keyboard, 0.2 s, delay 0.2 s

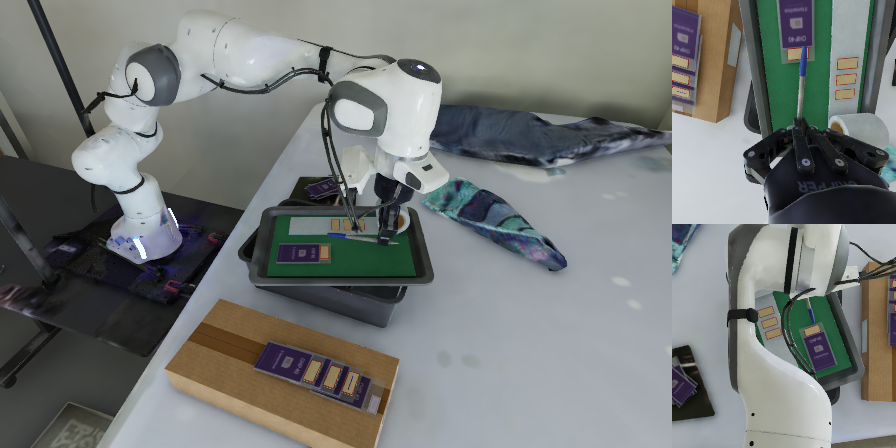R 99 535 603, -9 100 1, 9 0 100, 7. Camera 714, 0 64 77, 100 0 0

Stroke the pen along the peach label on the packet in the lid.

> d1 f9 x7
